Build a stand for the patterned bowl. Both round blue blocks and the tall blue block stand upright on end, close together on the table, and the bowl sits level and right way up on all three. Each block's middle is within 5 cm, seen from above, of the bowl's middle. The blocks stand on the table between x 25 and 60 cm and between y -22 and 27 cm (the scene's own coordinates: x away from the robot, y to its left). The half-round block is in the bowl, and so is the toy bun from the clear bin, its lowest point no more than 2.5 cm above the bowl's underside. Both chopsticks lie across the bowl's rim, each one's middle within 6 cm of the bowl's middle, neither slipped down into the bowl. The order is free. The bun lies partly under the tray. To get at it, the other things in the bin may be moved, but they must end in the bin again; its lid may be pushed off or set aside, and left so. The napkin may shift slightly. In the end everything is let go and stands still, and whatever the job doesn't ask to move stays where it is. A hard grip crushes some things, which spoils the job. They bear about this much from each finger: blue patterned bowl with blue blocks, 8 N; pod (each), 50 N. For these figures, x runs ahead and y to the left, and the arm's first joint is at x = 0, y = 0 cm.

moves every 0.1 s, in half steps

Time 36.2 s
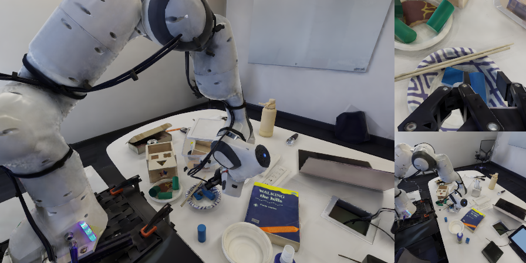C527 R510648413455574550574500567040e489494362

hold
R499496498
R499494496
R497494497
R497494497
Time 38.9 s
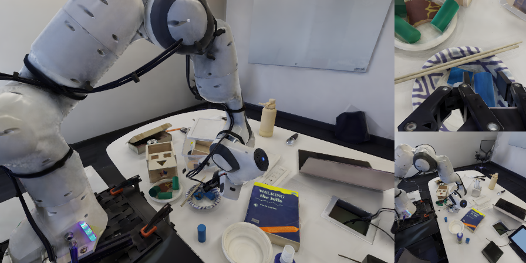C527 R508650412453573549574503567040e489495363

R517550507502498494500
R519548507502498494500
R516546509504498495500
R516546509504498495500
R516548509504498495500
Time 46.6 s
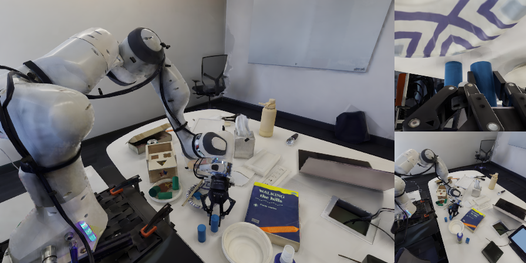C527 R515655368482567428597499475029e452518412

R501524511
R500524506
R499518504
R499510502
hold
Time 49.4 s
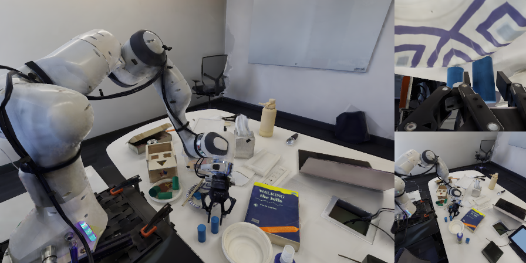C527 R516655371480567429596501473040e454517411

R537398554524476525500
R549380534539462540500
R553370512550454551500
R567390483557448555500
R581414462564442555500
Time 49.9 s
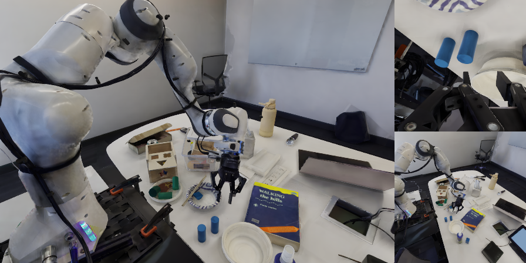C527 R525635376477577441596528500040e457499402

R600450440565440549500
R610482431564438545500
R615504428564436538500
R621514430561434534500
R630516434561432527500
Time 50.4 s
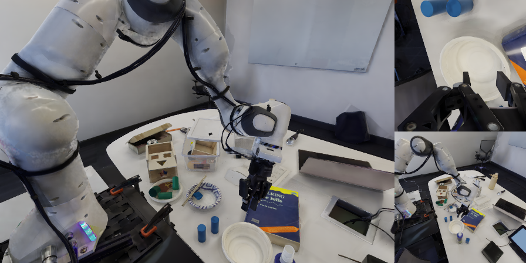C527 R543630361471589465577544547040e475490381

R635518440561432525500
R637518440563432520500
R637520438563432520500
R633528431562434517500
R630536428560434515500
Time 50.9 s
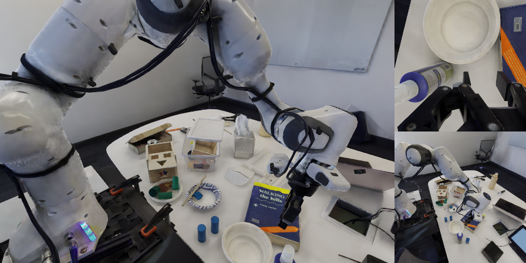C527 R565628347469594488544525586040e489493359

R615552416557438510500
R601564404554442509500
R557582393538458504500
R517594384524472503500
R500582423514484502500
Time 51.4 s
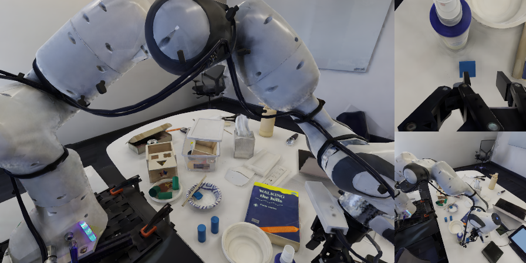C527 R574635326466594504519503598040e498505341

R503560466508490500500
R517540498505494497500
R523528508503494497500
R521524506503496497500
R519526499
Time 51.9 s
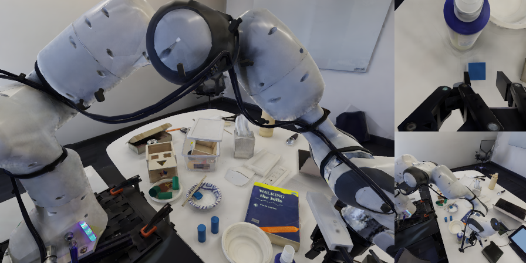C527 R574638324465594505517501599040e499508339

R513526497
R510522494
R506514493
R504506493
R504498495
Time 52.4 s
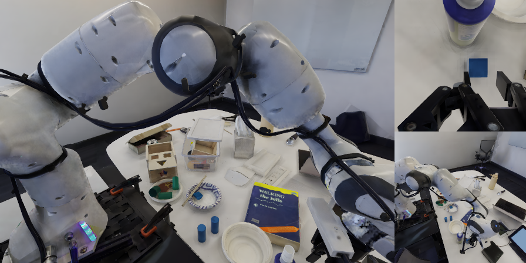C527 R575642324465594505516500599040e500512338

R501494498
R500494500
R498496501
R496496501
R495496503
R495496503
R496496501
R496496501
R496496501
R489514503500500500507
R482530505500500500507
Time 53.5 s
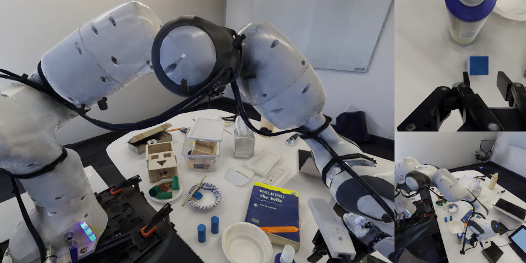C527 R576642323466594506516500599044e500512338

R482530505500500500505
R482536505
R486538506
R488540507
R490536508
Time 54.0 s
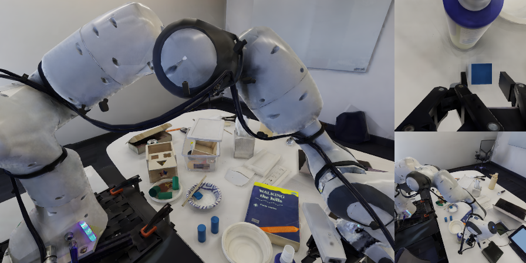C527 R573647324465594506516500599047e500513338

R490534506
R492532506
R493530504
R493530504
R493530504
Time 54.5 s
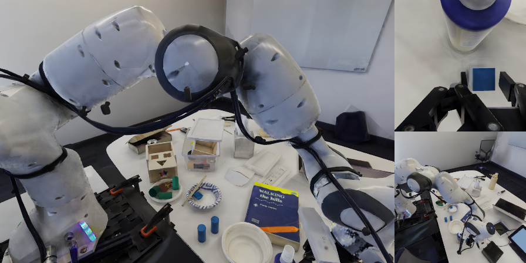C527 R571650324465594506516500599047e501514338

R495526505
R496520505
R498516506
R499512504
R501512504
R499512504
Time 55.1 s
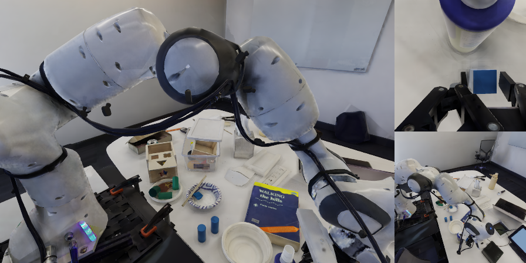C527 R571652324466594506516500599047e501515338

R499512504
R499508502
R499506502
hold
hold
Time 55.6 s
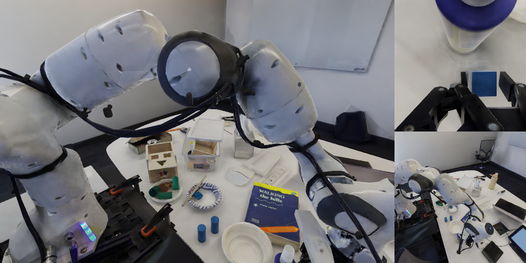C527 R571654325466594506516500599047e501516339

hold
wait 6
R502498499500500500460
R502498499500500500460
R502498499500500500460
R502498499500500500467
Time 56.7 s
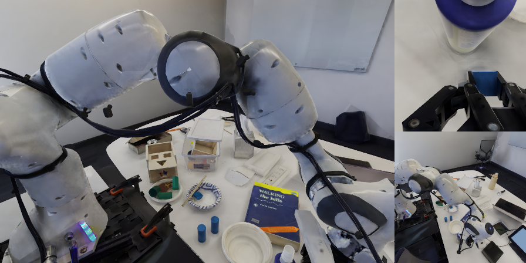C527 R571653325466594506516500599029e501516339

R501498498500500500471
R501498498500500500471
R501498498500500500471
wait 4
R512468503
R523436506
R540400530
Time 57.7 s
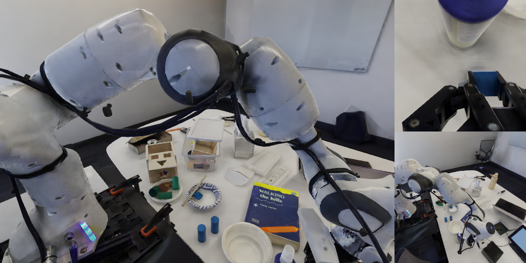C527 R574650325467594506515499599029e501514339

R546374552
R521374581497508503490
R491384601495516503490
R452422599495522503490
R420454588495526505490
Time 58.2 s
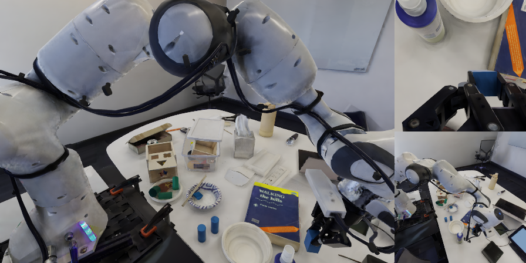C527 R580631338469595508518498598029e498505344

R399476572495528503490
R413488544495524503490
R410490541496524501490
R407490545496526499490
R402488554496528499490
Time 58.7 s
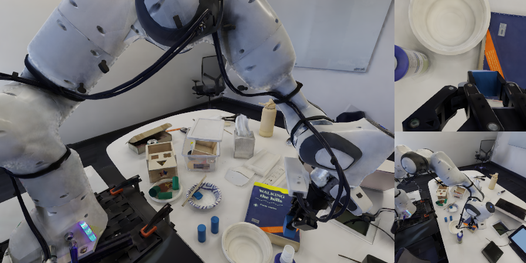C527 R567630350469594512532499595029e492494349

R414486547496524499490
R412484548496524499490
R408484549496526499490
R400486553496528499490
R413486544496522499490
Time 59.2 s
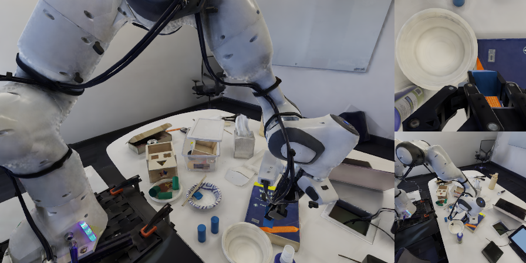C527 R554630359471595515544499590029e486485352

R411486544496524499490
R407486545498526499490
R398488546498528499490
R413488538498524499490
R407488535498524499490
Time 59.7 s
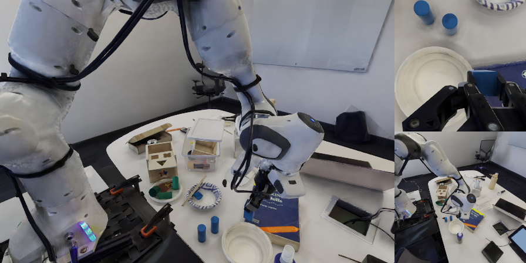C527 R542630366473595518554499584029e480479354

R405486534498526499490
R395488535498530499490
R411486529498524501490
R407486528498524501490
R406488526498526499490
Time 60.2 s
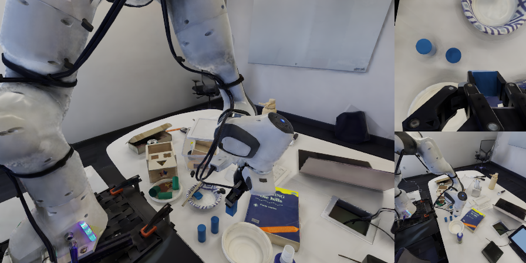C527 R527631372475594522565499576029e474474355

R397490527498530499490
R411488521498524499490
R409490521498524501490
R407490520498526501490
R399494522498530501490
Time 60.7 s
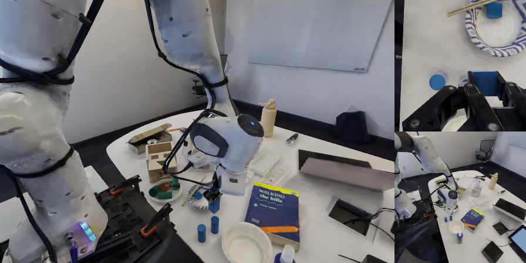C527 R512632376478594527576499565029e470470355

R414492518498524501490
R433518509498518499490
R454542500498514499490
R466560495500512500490
R477556492499508502490
